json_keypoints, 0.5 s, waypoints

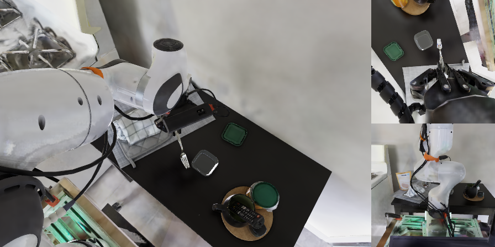R 476 44 179, -12 -12 -99, -91 42 6, 15. Camera 232 -205 912, 35 29 -89, 64 -77 -1
{"arm": {"points": [490.9, 58.5, 297.6, 492.4, 37.0, 178.2, 460.4, 51.7, 180.4]}}

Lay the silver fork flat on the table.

{"arm": {"points": [450.4, 16.7, 247.4, 446.1, -9.2, 129.9, 428.6, 1.0, 130.0]}}
